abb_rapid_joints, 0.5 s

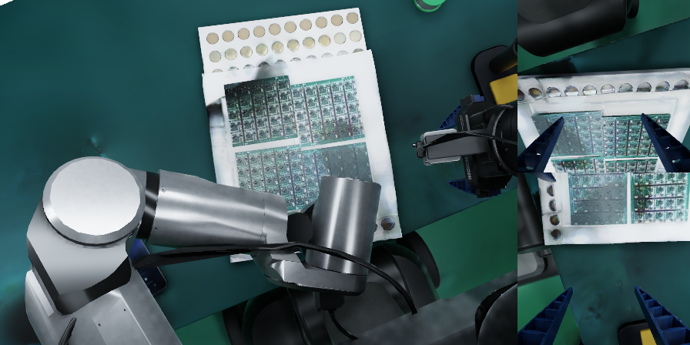R joints -62 -89 85 -146 120 -55 96, 197 -198 123, 5 19 -98, 97 -25 0, 79. L joints -84 31 -99 -127 -120 -72 -17, 177 32 65, 0 -1 -100, 25 97 -1, 100. Camera 221 106 877, 8 -3 -100, -38 -93 -1
T_ROB_R: MoveAbsJ [-62.2,-88.9,84.9,-146.1,119.9,-55.5,95.8], vmax, fine, tool0;
T_ROB_R: g_MoveTo 79.3;
T_ROB_L: MoveAbsJ [-84.0,30.6,-99.2,-127.0,-119.9,-71.7,-17.0], vmax, fine, tool0;
T_ROB_L: g_MoveTo 100.1;

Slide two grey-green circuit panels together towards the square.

T_ROB_R: MoveAbsJ [-62.3,-88.8,84.7,-146.2,119.9,-55.5,95.9], vmax, fine, tool0;
T_ROB_R: g_MoveTo 80.2;
T_ROB_L: MoveAbsJ [-81.4,28.2,-101.8,-122.3,-122.8,-70.0,-16.6], vmax, fine, tool0;
T_ROB_L: g_MoveTo 100.7;
